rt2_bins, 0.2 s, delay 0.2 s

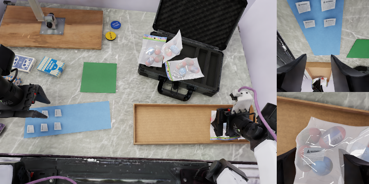R 195 -373 39, 61 11 -78, 17 -99 -1, 65. L 209 253 109, -4 -15 -99, 100 -2 -4, 46. Camera 13 4 707, 41 -9 -91, 0 -100 9

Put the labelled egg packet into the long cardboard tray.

0 128 128 128 128 128 128 83 128 133 126 131 127 131 118
